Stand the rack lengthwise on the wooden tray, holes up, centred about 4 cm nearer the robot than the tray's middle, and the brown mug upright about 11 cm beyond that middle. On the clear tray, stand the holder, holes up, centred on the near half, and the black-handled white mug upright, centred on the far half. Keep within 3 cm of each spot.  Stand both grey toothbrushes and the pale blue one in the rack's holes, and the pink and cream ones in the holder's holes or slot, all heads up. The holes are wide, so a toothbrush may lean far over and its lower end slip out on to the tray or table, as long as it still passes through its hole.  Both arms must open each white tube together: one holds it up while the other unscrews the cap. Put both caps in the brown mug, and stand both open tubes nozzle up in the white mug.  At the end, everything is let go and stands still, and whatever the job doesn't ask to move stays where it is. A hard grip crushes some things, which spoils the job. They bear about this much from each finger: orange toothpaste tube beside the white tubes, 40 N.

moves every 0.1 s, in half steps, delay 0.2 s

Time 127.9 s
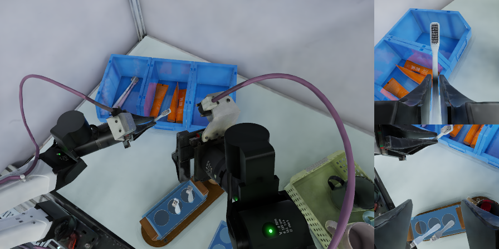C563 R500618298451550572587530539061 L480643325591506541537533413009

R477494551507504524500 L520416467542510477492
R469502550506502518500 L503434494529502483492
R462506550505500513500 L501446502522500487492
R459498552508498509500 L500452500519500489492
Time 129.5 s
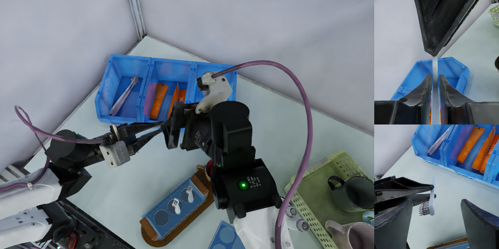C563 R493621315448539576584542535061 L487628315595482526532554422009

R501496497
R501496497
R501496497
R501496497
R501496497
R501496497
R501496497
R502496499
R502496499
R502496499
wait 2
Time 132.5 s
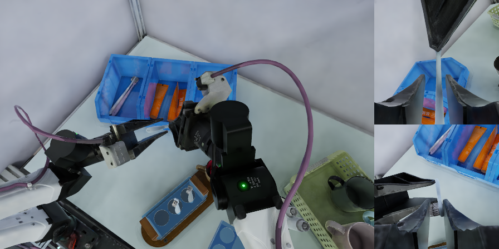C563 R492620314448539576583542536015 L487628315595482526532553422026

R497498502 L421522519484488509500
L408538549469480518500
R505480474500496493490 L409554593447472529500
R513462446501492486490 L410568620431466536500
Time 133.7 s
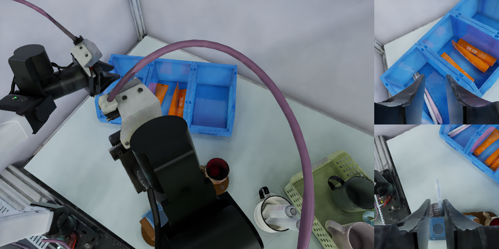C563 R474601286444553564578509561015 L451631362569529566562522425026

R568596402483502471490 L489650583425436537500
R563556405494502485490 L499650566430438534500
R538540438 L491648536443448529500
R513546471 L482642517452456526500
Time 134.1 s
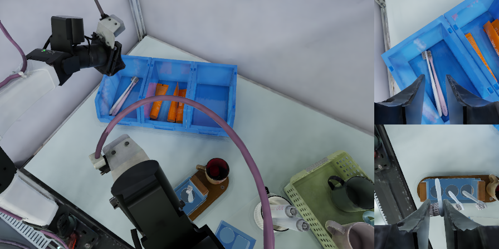C563 R481618269457573553578501563015 L449648382543561566579510439026

R496546498 L481630495463468520500
R491546508 L486612492470478515500
R491528508 L495592487477488511500
R490522506 L498578485478494510500
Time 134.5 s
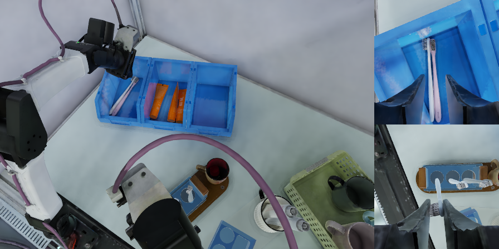C563 R485621262457572555578499563015 L447668387523579557589507455026

R492526502495500496490 L501552486484498509500
R494526501494500494490 L504532486490500506500
R496526500494500494490 L504518486491502505500
R497524502495500496490 L504512486493502504500
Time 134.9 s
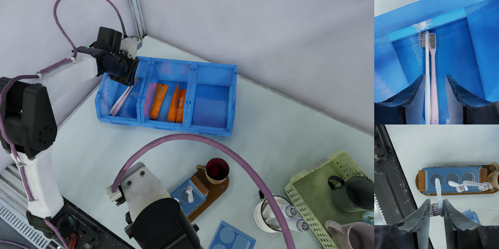C563 R485621263456571555578499563015 L446679387519583552591506458026

R498520501 L504512486493502504500
R500510500 L504512486493502504500
L504512486493502504500
L503510489495502503500
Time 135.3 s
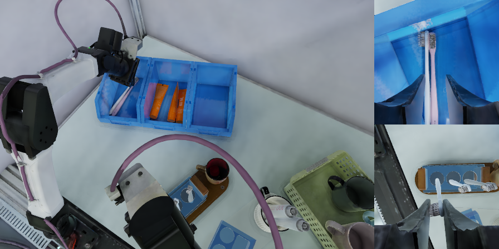C563 R484624263458573554578499563015 L446679387518584552591506458026

L500510493
L498506497
L497504499
hold
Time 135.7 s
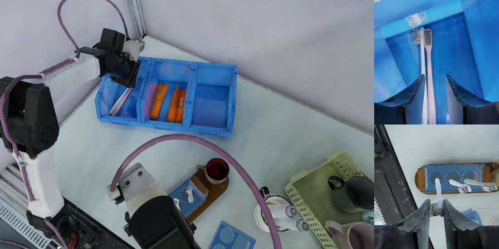C563 R484624263458573554578499563015 L447680385518585549590506457026

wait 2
L497500502500496500500
L494502506500492500500
L494502506500492500500
L496500505
L498498504
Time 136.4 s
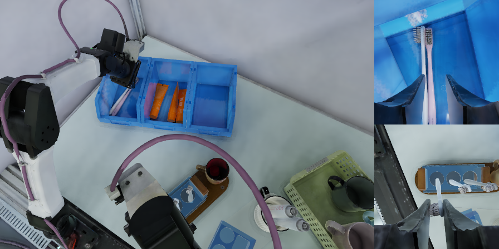C563 R484624263458573554578499563015 L447681385517585549590507458026

L498494504
L498494504
L499494503
L499494503
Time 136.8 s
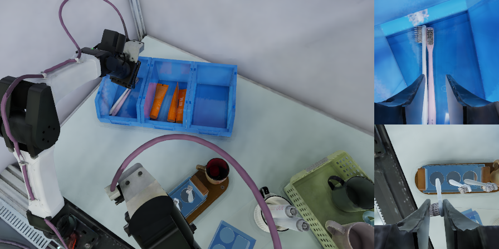C563 R484624263458573554578499563015 L446681385516586549591507459026

L499496503
L499496503
hold
hold
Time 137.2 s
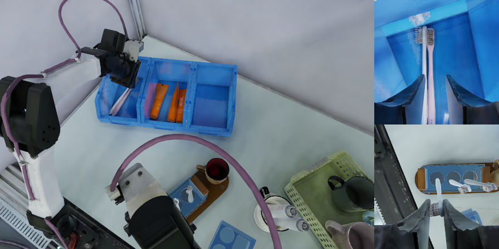C563 R484624263458573554578499563015 L446681385516585550591506460026

hold
hold
L497500499500502500493
L497500499500502500493
L498500501500500500495
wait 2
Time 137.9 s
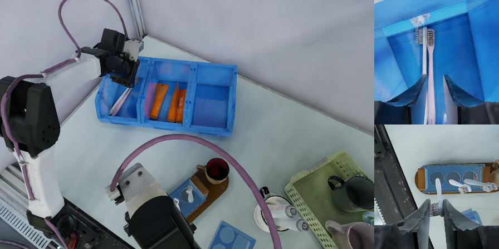C563 R484624263458573554578499563015 L447681386516585550592506460020

hold
R498504501 L499510498498502501510
R494510501 L500522496497502502510
R491522505497500499490 L499532494492500502507
R489536509492500495490 L498542492490500503500
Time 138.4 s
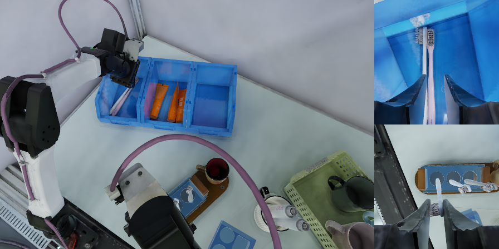C563 R484624263458573554578499563015 L447681386516585550592506460025

R491554512489500493490 L498544492490500503500
R490568518485500490490 L498538492492500502500
R490576518484502489490 L499528494494500501500
R494578513484502489490 L499524494
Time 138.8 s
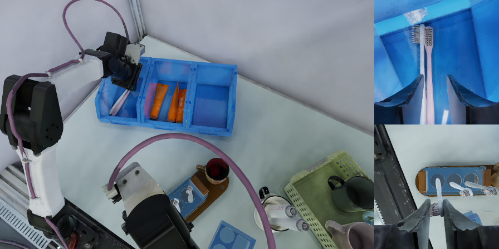C563 R483626264457573553577499564015 L446685385515587547591506460029

R499576503488502491490 L499526494494502501500
R506574494490500494490 L499528494495500503500
R508566493494502497490 L499524494
R508552493 L500518496
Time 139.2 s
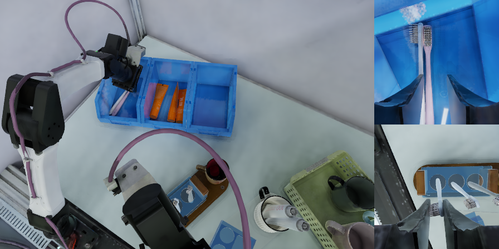C563 R482634266460578549577499564015 L446687384514588545591506460029

R505526497 L498518497
R507520496 L497518495
R505520497 L497518495
R505520497 L497516495
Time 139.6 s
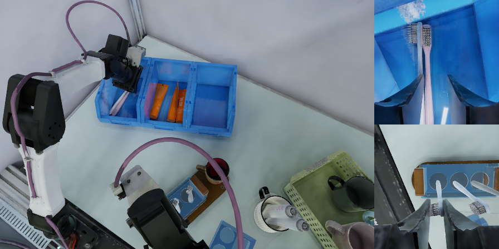C563 R482640265460578549577499564015 L446688384514588545591506460029

R505520497 L497516495
R507522496495502496490 L498516497
R507520496495502496490 L498516497
R508520493494502497490 L498516497
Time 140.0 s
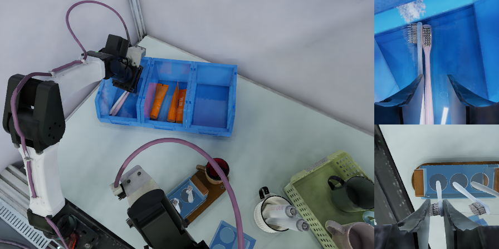C563 R482640266460577549577499564015 L446688384514588545591506460029

R509520492492502495490 L497516495
R508520490492500495490 L497512495
R508520490492500495490
R508520490492500495490
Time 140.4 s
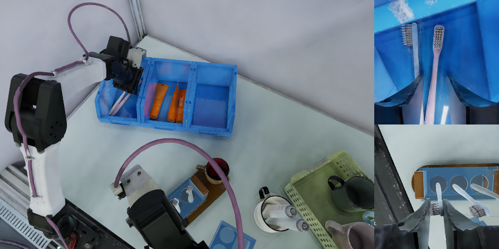C563 R481640266459576550577499564015 L446690384514589544591506460029

R508520490491500493490
R507520489491500493490
R507520489491500493514 L499500498500502500472
R508520490491500493514 L498502497500502500472
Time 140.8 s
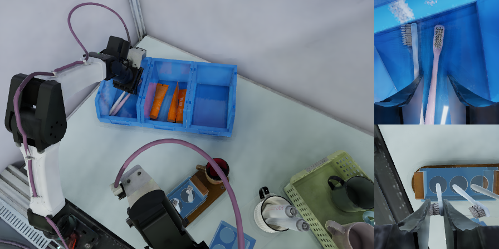C563 R481640266459576551577499564015 L446690384514589544591506460029

R508520490491500493513 L498500497498500501483
L500500496498502501492
R495482508505500504500 L500500496498502501492
R493476511509500507500 L500500496498502501492
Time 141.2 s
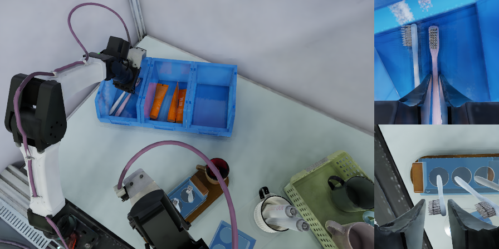C563 R483645264463581545577500564027 L446690384514589544591506460009

R493476511509500507500 L500500496
R492456510509500507500 L498484485502500499492
R492436510509500507500 L496468474505500497492
R494420510508500505500 L495438473511500496492
R499422505 L497406476518500494492
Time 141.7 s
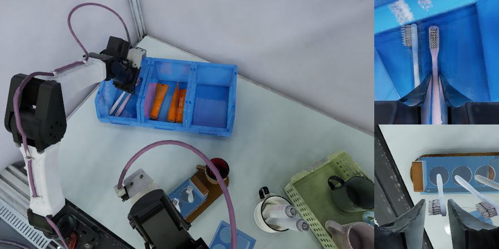C563 R483643264463581546577500564027 L446690384514588545591506460009

R506442503499502503500 L505366492525500492492
R511460507497504502500 L507336500533500490492
R519476517494506506500 L508312486526510489492
R522478529495510512500 L509302467517518490492
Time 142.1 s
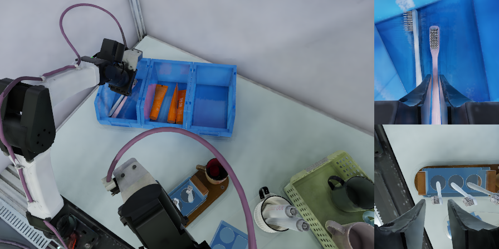C563 R482629266459576551577499563027 L444683379515586548592506460009

R523480542499512519534 L519316442519532489492
R519480549501514525534 L535326429523542484492
R513476557505514532524 L556354407537554476492
R508472565510514536500 L578384392547562470492
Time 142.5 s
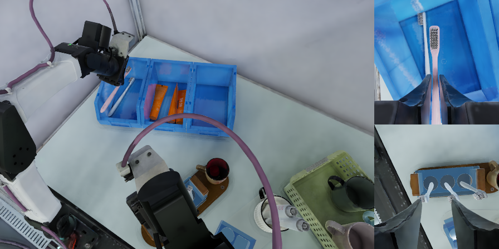C563 R487626271460574553582503557060 L444658374521581555588508454009

R507474568511512538500 L600412386559570466492
R506478569511512538500 L617410399571576458492
R507478568511512538500 L624400411582576454492
R506476569511512538500 L624388415588578448492
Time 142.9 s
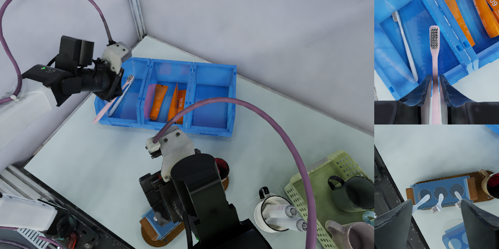C563 R491623279456567560586511551061 L450651355541572557576508435009

R507478570511512538500 L625380413590578447492
R508480572510512536500 L624374406591578446492
R509482571510512536500 L622372400591578446492
R509480571511512538500 L617372392591578446492
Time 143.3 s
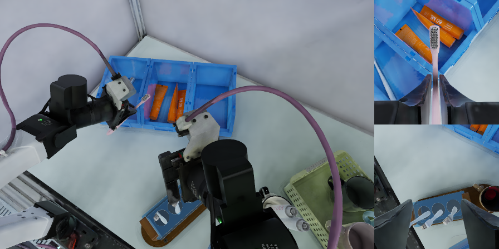C563 R495619288452557567587522544061 L465648338571545555553518417009

R506480569510510536500 L600380397578564452492
R503480568511510535500 L586388401566552459492
R492488565510506529500 L556396433550532466492
R484494563509504523500 L533408462536520474492
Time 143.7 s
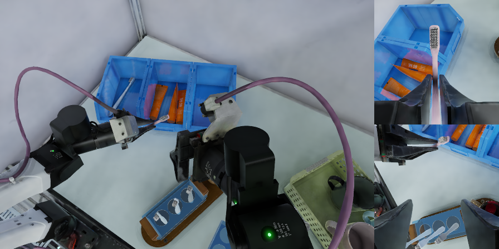C563 R499617298451547573587533537061 L480643323592516536529536411009

R473504560507500517500 L513424487526510480492
R467506559506500510500 L508438490519508484492
R462498557508498509500 L508446490515508486492
R460492558511498507500 L508448490515508486492
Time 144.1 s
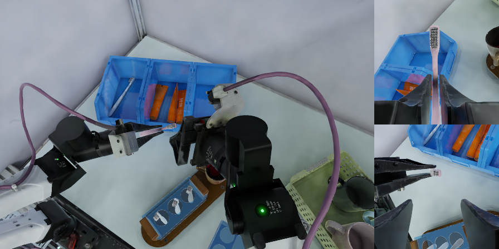C563 R498620306450543575585540533061 L485637318595506530524545414009

R467486543510498506500 L507454491512506488492
R477484528509498504500 L505462492509504492492
R489482516509500504500 L504474495506502494492
R494478513509500504500 L504484500
